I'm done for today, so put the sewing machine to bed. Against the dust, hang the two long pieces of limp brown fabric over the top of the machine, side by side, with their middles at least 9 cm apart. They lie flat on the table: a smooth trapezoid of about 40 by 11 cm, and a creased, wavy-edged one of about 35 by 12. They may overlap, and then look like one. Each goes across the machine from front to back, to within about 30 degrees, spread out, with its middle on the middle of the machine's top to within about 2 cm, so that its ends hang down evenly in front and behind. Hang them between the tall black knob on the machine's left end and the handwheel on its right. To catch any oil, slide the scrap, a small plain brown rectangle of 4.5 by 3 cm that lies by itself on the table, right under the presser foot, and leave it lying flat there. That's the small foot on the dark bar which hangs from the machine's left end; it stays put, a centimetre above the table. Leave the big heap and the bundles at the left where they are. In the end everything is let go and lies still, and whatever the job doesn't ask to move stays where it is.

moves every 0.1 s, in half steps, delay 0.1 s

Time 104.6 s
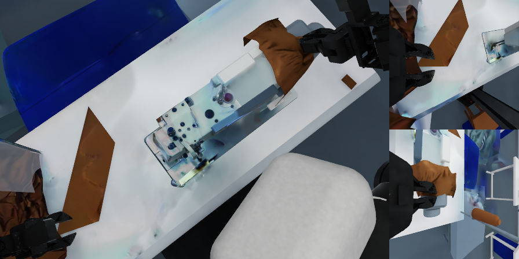C578 R565694352466582546580500560008e653623279 L414740234539591514533500406035e434657157

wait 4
R500500500500500500516
R500500500500500500516
R500500500500500500514
R500500500500500500506
hold
hold
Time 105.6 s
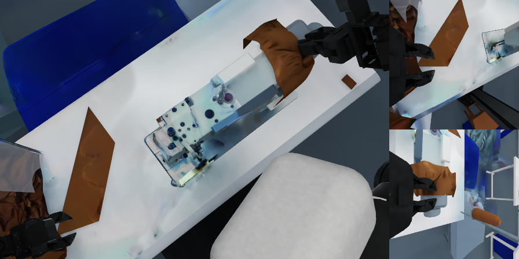C578 R565694352466582546580500560023e653623279 L414740234539591514533500406035e434657157

hold
hold
hold
hold
hold
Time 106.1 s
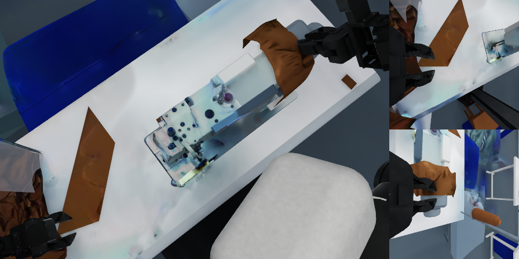C578 R565694352466582546580500560023e654623278 L414740234539591514533500406035e434657157

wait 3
R503480503
R507460504
R544454516506500505500
R579460518509498508500
R615488517512502508500
R625510517515500507500
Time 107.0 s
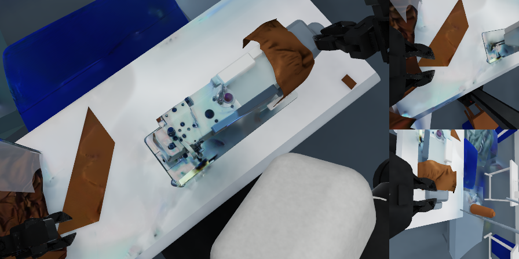C578 R576687353462580547578501562023e655626268 L414740234539591514533500406035e434657157

R628538504513500509500
R620550498512500510500
R606584480509500508506
R590606472509500508506
R565626461505500510510
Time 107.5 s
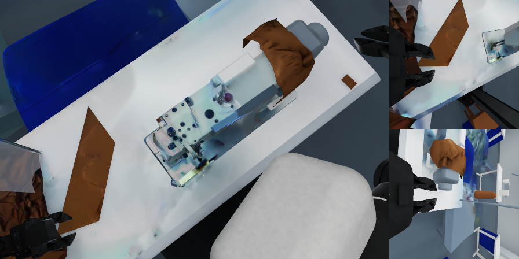C578 R604698354454569557577499564025e653634239 L414740234539591514533500406035e434657157

R555632460505500510507
R547630461506500508510
R548630462506500508507
R541618467506500508509e458580493
R539610470506500508506e458580503
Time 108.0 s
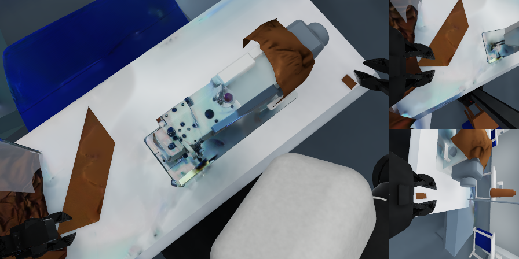C578 R617728346448560561576499565037e646646231 L414740234539591514533500406035e434657157

R527578481505502507505
R522556487503502503500
R510524495
R505512497
hold
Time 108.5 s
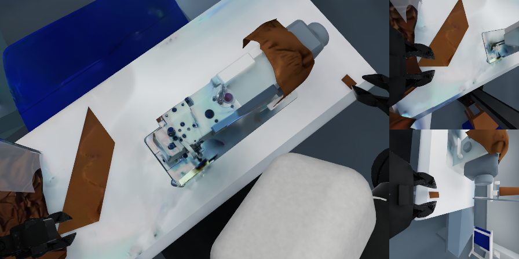C578 R622742342446556564577500564043e640658232 L414740234539591514533500406035e434657157

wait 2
R500522500498494499500
R500540500498490499500
R500540503500494500500
R500532503
R500516500500500500476
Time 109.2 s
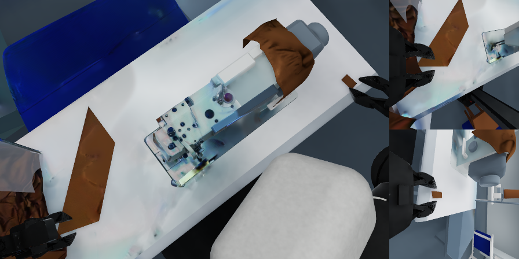C578 R622748342444556561574500568043e639661236 L414740234539591514533500406035e434657157

R500506500500498500476
R500500500500498500481
R500500500498500499492
R500500500498500499494
R501500498500500500494
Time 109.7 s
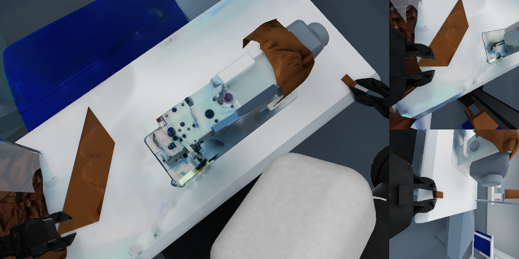C578 R622750342444556561573500568025e638662237 L414740234539591514533500406035e434657157

R501500498500500500494
R500500500500500500504
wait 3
R484500489500496500500
R465500476500494500500
R432502450500488500500
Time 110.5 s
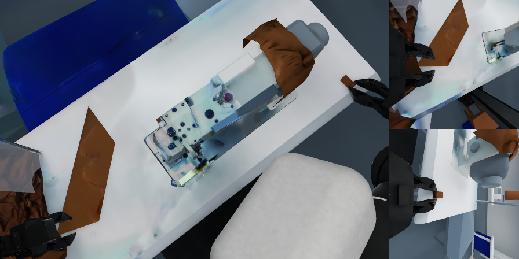C578 R620749341443556560572500569025e638662236 L414740234539591514533500406035e434657157

R409502430500484500500
R394500420499482502500
R390500416499480502500
R388500415499480502500
R388500415500480500500e506472471
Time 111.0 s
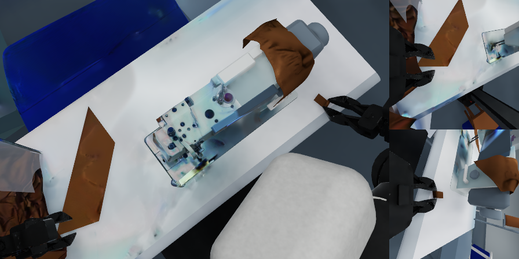C578 R596749324435556551561499579025e637658226 L414740234539591514533500406035e434657157

R388500415500482500500e511470481
R387500414497480500500
R386498415496484502500
R385498420499492502500
R385498420e494490479
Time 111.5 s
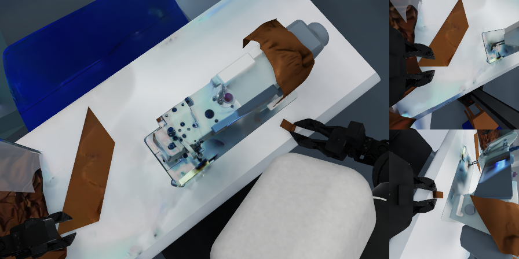C578 R569749305429557542550499587025e637654220 L414740234539591514533500406035e434657157

R383498421e498492487
R381498417497498503500
R380498419
R379498423497502503500e475518486
R379498426e479522497
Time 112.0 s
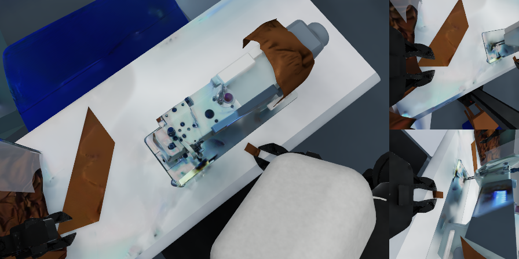C578 R541750287429556542550499586025e631655214 L414740234539591514533500406035e434657157

R377498429499500502500
R378498440
R385498468497510503500e452548501
R396498495497516503500e448554511
R403498517499516502500
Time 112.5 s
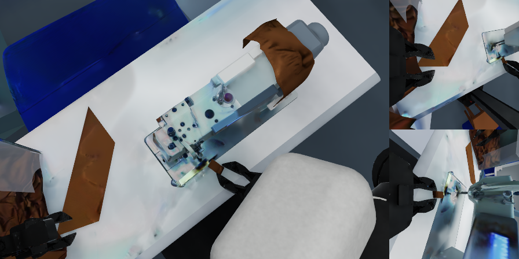C578 R513750275432556546556499583025e621663212 L414740234539591514533500406035e434657157

R410498534499518502500
R433498535500516503500e449546522
R451498527500510503500e474540536
R475500510
R487500502
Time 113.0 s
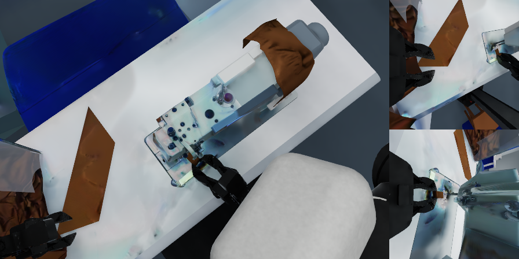C578 R497749282437556555565500576025e609673215 L414740234539591514533500406035e434657157

R500504497
R498502499
hold
hold
hold
hold
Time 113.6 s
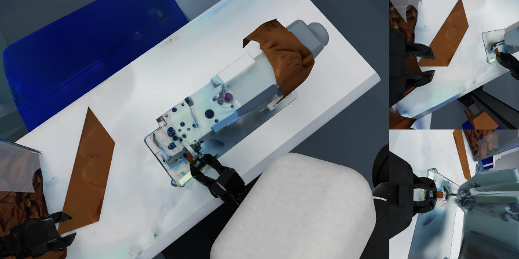C578 R496749282437556554565500576025e608675217 L414740234539591514533500406035e434657157

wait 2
R491500508
R480502517
R472502523
R471502525e492530549
R474502525e499532557
R473502522
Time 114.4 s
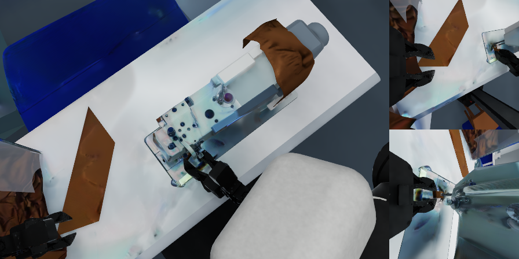C578 R491749287437556555566501575025e606678221 L414740234539591514533500406035e434657157

R484502510
R496502502e500506513
Re504504511
hold
hold
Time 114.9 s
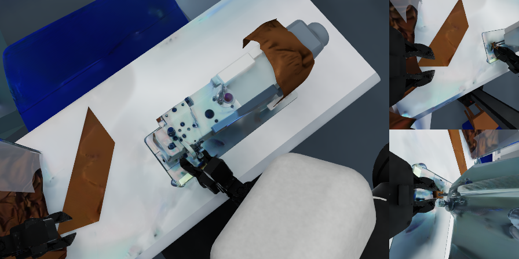C578 R488750289437555554566500576025e605681227 L414740234539591514533500406035e434657157

hold
R500502500498500499515
R500502500498500499515
R500500500500502500513
R502500501500502500506
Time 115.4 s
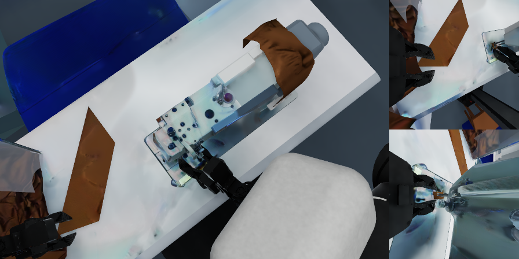C578 R488750289437556554565500576036e605681227 L414740234539591514533500406035e434657158

hold
hold
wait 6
R515494486 L501518498
R532490472 L504534498
R554488459501494498500e571476519 L508544497
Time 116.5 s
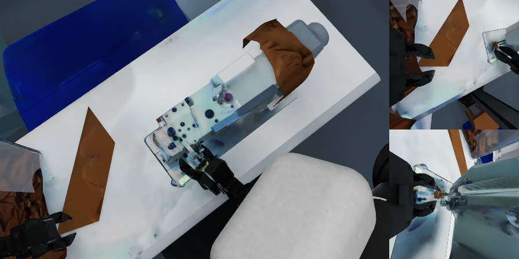C578 R490749287438556555566501575039e608680227 L413742234538591514533500406035e434658158

R566484457501488498500e589470531 L507542498
R592474457500472497500 L504532498
R614464456497460495500 L502522501
R631450483499458492500 L500510503500500500465
R626436503498458493500 L500504503500500500465
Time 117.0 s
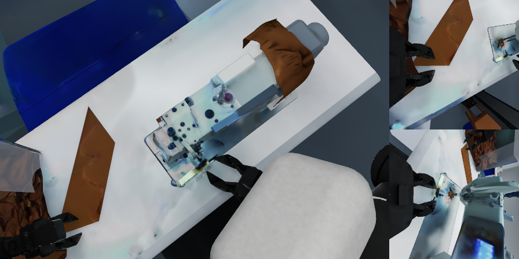C578 R512743277429558540549500587039e633665236 L414750233539591514533500406030e436661160

R616424531499460492500 L500502503500502500474
R609422551502464489500e580352594 L502502501500500500493
R601414560502464489500e555346568 L500502500500500500492
R605418561500464487500 L501500498500500500492
R607416563503464487500
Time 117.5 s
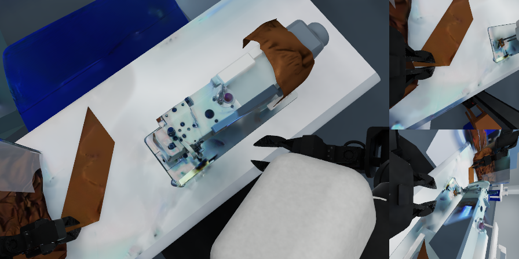C578 R539724285424564513518501598039e655632256 L414750234539591514533500406008e436661161

R612416566503464487500
R606422567503468487500
R597430568505472488500
R569450551505480491500
R547466537504488493500e499494486
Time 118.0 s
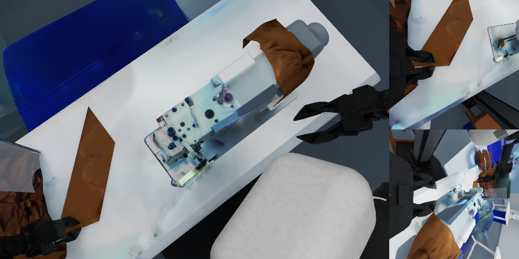C578 R562704298430570491488501599039e657611251 L415750233539591513533500406008e436661161

R521482515503494497500e501502490
R507494514
R502500504
hold
hold
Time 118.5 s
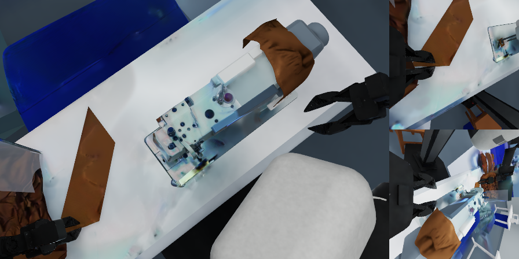C578 R567701301431572489485500599039e657610250 L415750233539591513533500406008e436661160

hold
L508482509
L515464516
L528428535508490494492
L538402545515478486492
L540388552520466480492
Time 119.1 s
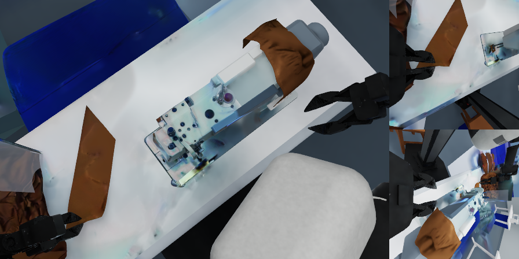C578 R567701301432572489484500599039e657610250 L419741238541589519539501408008e437659156

L540386555525456477492
L538390557528454474492
L539392559526454472492e558534463
L535396572524462478492e549544489
L536396584523470485492
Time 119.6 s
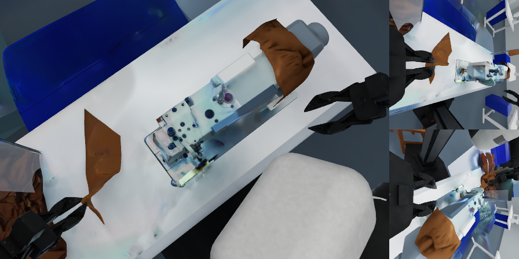C578 R567701301432572490484500599039e657610250 L429714253546572553572505431008e443659147

L532400595519482493492
L532404604518490497492
L531408611518494500492
L536412612517494499492
L540416613517492499492
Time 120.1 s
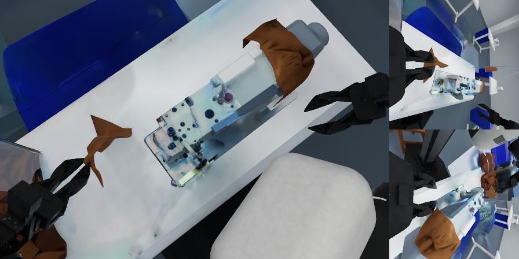C578 R567701301432572490484500599039e657610250 L436691277540560569583509444008e443666157

L547416614517492499492
L558422610507494501492
L567424610499494502492
L579428607495494503492
L589432605492492503492
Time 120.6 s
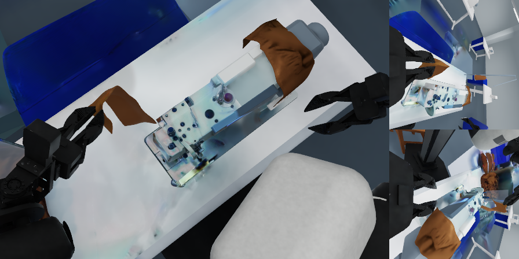C578 R567701301432572490484500599039e657610250 L447675304533557575588511454008e437668184

L594442596492494503492
L593444588493496502492
L557470554
L545474549492488501492e467410566
L559472554487484502492e483404588
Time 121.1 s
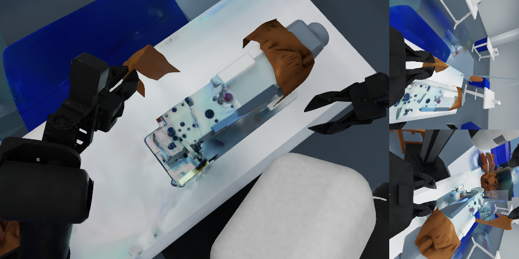C578 R567701301432572490484500599039e657610250 L465666322529562573590509457008e434659214

L582476552483482501492e508416604
L597478549482480500492e530426613
L606486517474484499492e525422597
L614492487464490499492e512408579
L600502451462496499492e495402549
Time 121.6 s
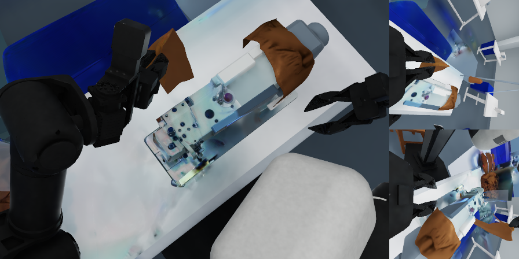C578 R567701301432572490484500599039e657610250 L481664328523569568593503465008e434646228

L582508426460498500492e484408525
L560518417465502501492e481428507
L549520424472504502492
L552522424474504499492
L558526420476506498492
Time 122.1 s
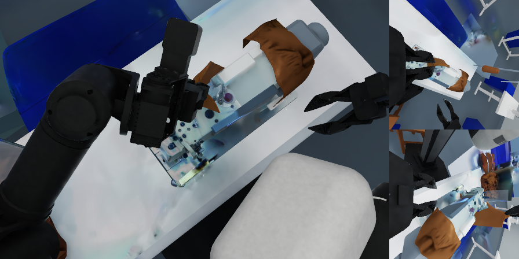C578 R567701301432572490484500599039e657610250 L501666310527585545593490465008e432630233

L563542411480506496492e489488488
L569552404481506494492e489498485
L565564403483506496492
L563570411484506497492
L556576422489504498492
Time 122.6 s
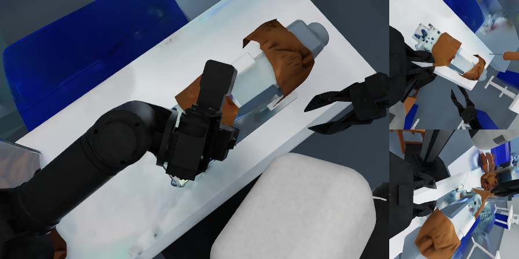C578 R567701301432572490484500599039e657610250 L517677288532590529591479463008e431631231

L551576431494504500492e503536490
L538568446e502524491
L524558460
L511552481496500499492
L505548491
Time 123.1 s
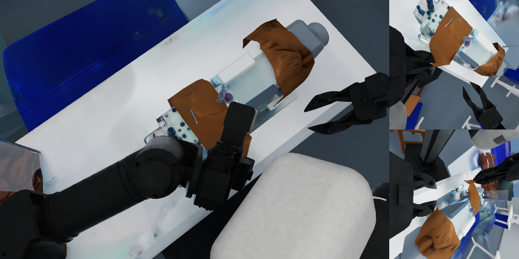C578 R567701301432572490484500599039e657610250 L526693276533591525590478462008e432639229

L497542500496500502492
L497538500e504506501
L500522503
L499508502
hold
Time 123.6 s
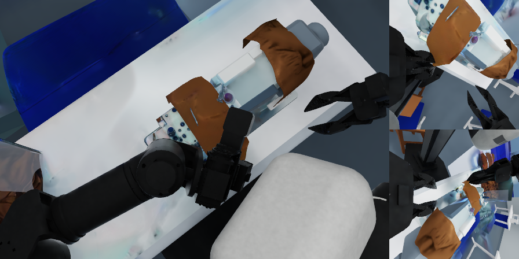C578 R567701301432572490484500599039e657610250 L526702275533592523590477462008e433643228

hold
hold
hold
hold
hold
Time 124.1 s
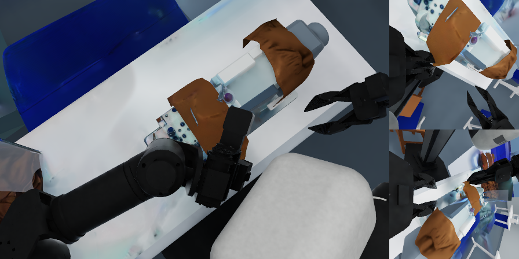C578 R567701301432572490484500599039e657610250 L526702275532592523590478463008e433643228

hold
hold
hold
L504504495
L506506492
L506506490
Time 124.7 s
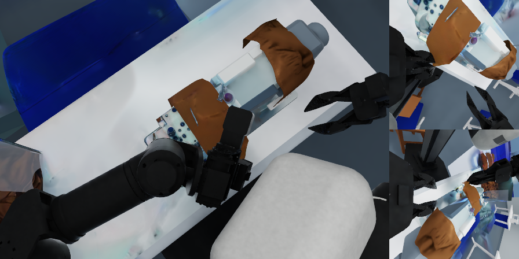C578 R567701301432572490484500599039e657610250 L526702275532592523590478463008e433643228

L504502493
L501500496
hold
hold
hold
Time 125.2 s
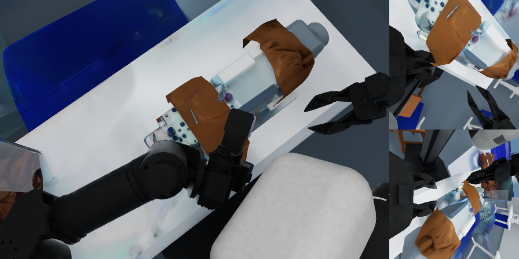C578 R567701301432572490484500599039e657610250 L527702275532592523590478463008e433643228

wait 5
L500500500500500500516
L500500500500500500516
L500500500500500500514
L500500500500500500506
hold
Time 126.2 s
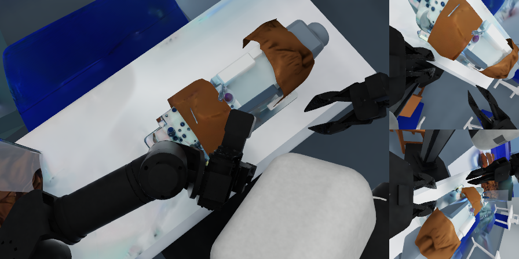C578 R567701301432572490484500599039e657610250 L527702274532592523590478463022e433643228

hold
hold
hold
L497482497
L492462494
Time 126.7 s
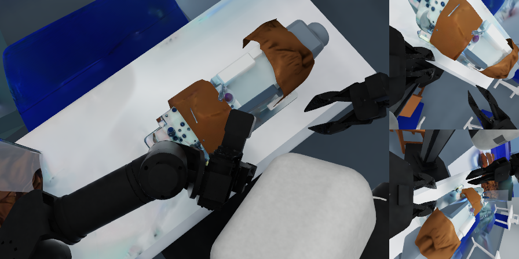C578 R567701301432572490484500599039e657610250 L527702274532592522590477463023e432643227

L474430488504498501500
L457410479509494502500
L421432469523486504508
L393466459534478506508e430478342
L381488445533474507513e439484298
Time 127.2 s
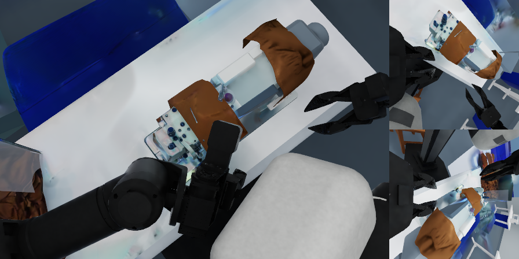C578 R567701301432572490484500599039e657610250 L515687268529590534593483467026e424635213

L382490441533476507509
L381492443533474507512
L378494440532474509508
L383496450519480503510
L429502466504488501507
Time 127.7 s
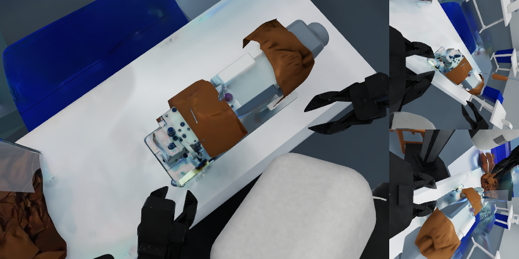C578 R567701301432572490484500599039e657610250 L486684256515576564598494483042e421623159

L465502491500492503505
hold
hold
hold
hold
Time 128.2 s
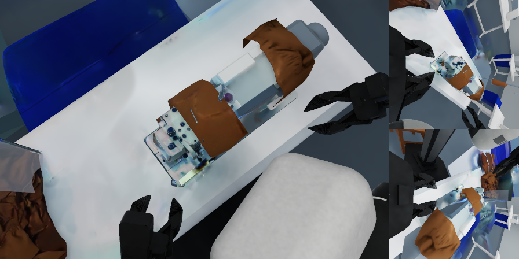C578 R567701301432572490484500599039e657610250 L480685254512575565599495487047e428615145

hold
hold
hold
hold
hold
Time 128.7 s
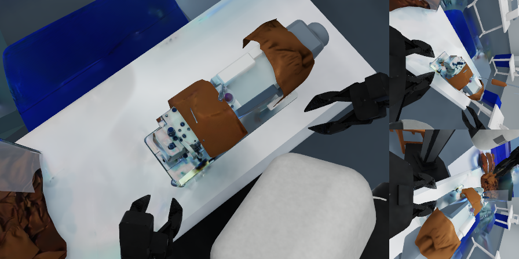C578 R567701301432572490484500599039e657610250 L480685254512575565599495487047e428615145

hold
hold
hold
hold
hold
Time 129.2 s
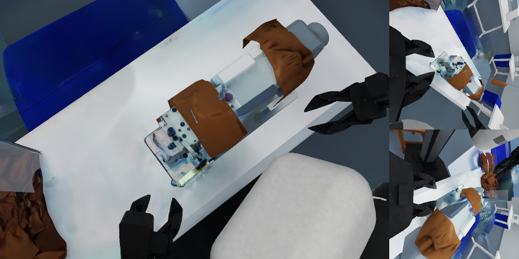C578 R567701301432572490484500599039e657610250 L480685254512575565599495487047e428615145

done
